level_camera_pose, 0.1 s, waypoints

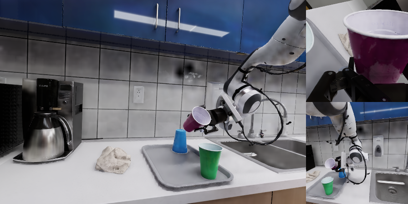R 189 118 692, -94 25 -24, -34 -80 50, 72. Camera 311, 0 4 100, 100 -5 0
R547530423406525476466420550072

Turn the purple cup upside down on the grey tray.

R548530424406524474471407521073
